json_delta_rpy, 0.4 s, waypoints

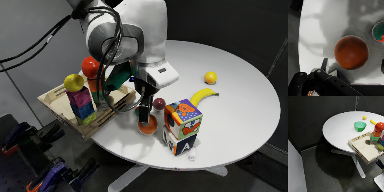R 483 -212 85, 0 1 -100, 87 49 0, 88. Camera 190 -448 487, 58 50 -65, 63 -77 -3

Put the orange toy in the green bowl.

{"arm": {"position": {"x": 1.4, "y": -0.8, "z": -11.0}, "rotation": {"roll": -0.2, "pitch": -0.1, "yaw": 0.0}}}
